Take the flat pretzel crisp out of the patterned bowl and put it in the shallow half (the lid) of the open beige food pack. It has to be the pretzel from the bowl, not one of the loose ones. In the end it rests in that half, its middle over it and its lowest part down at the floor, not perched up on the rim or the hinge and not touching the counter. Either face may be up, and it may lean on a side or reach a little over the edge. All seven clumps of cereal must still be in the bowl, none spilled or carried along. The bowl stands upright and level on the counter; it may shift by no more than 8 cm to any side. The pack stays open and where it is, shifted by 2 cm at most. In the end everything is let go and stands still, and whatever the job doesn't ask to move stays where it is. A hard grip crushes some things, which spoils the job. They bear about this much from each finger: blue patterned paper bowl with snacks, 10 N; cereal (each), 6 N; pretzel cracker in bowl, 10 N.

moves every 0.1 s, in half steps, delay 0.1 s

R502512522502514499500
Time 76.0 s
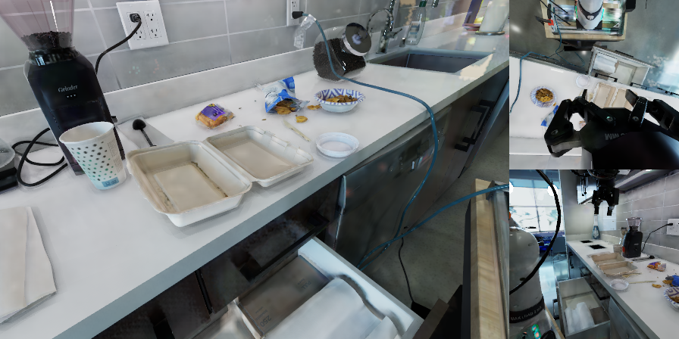C534 R548486355498599486442488420084e643427292

R505524545503528498500
R506536569503534498500
R510546587505536496500
R512550595505534496500
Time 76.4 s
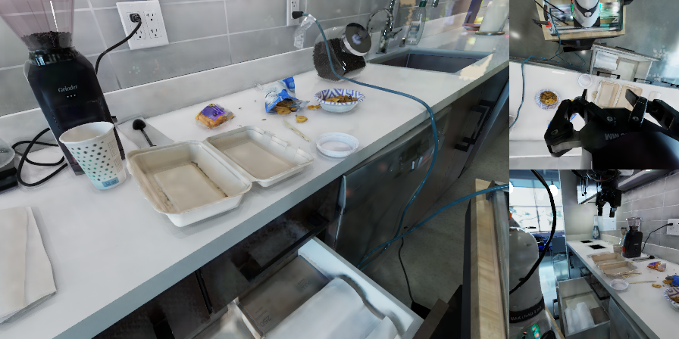C534 R548489361497599487432488428084e641427292

R511540578505526496500
R510540577505526496500
R509540579505528496500
R513544587505530496500
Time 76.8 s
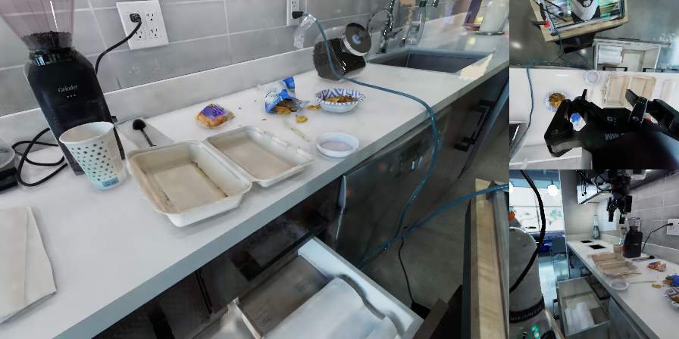C534 R549495371496599488424490436084e636425295

R512538573505524496500
R511542575505524496480
R511542578506526495480
R513546587506530495484
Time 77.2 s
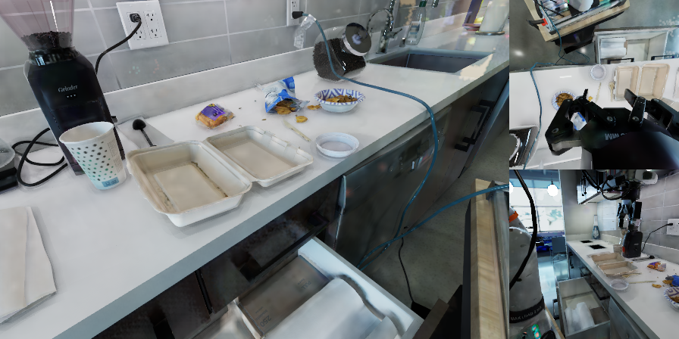C534 R550502383496599490416491447070e631424299

R512538573505524496494
R511540575505524496500
R511542581505526496500
R511546588506530495500
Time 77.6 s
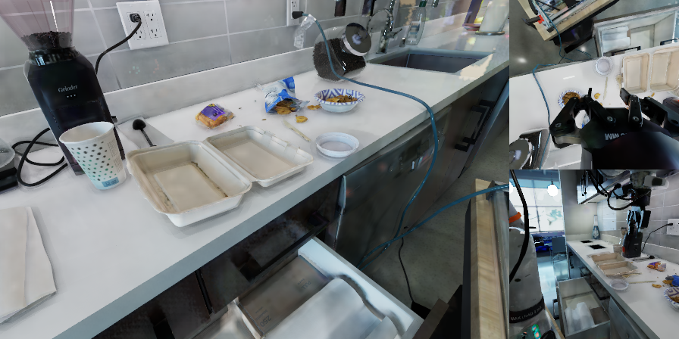C534 R551509393495600492410492457063e627423304

R510536577503524495500
R509540579503524495500
R507540583503526495500
R508546591505530493500
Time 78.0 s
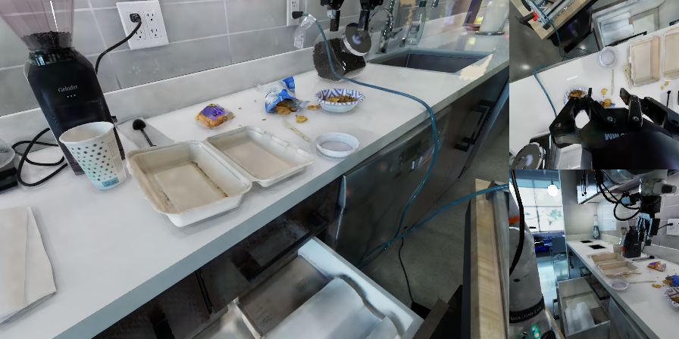C534 R552515401495600494406494467063e622423308

R507538576503524495500
R508544578503524495500
R508546581503526495500
R508552588505530496500
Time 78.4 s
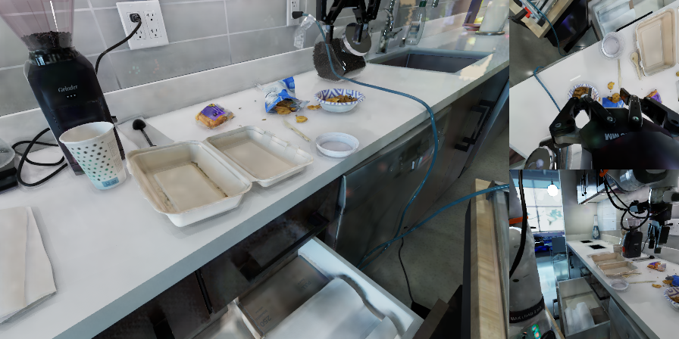C534 R553523412496600496402496480063e616424316

R507544573505524496500
R507548573505526496500
R504552573503526498500
R504558579503530498500
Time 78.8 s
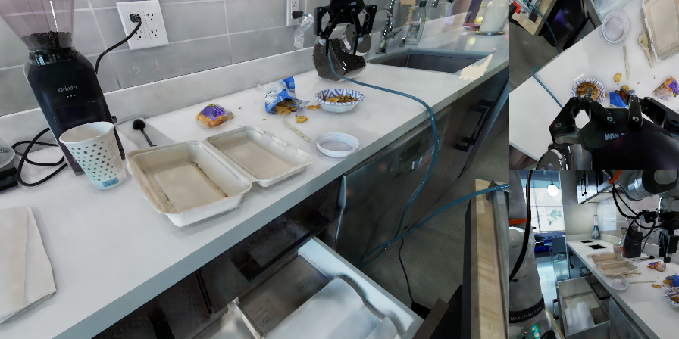C534 R555531421497600499400497492063e611425323

R504550566502524496500
R501556566503526498500
R500562564502528499500
R501568566502530499500
